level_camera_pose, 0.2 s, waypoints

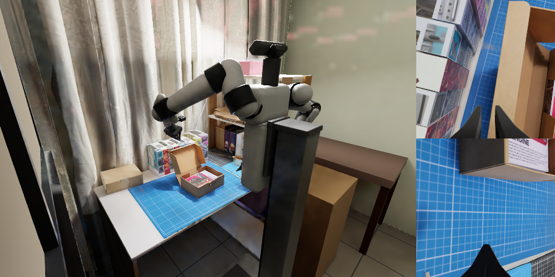R 178 591 1067, -75 63 18, -46 -71 53, 0. L -181 425 1159, 29 85 44, 80 4 -60, 10. Camera 679, 0 34 94, 100 0 0
R544648517425563518454429553000 L455606540529585544580504440010

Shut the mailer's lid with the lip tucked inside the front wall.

L454608543527585545576510436006
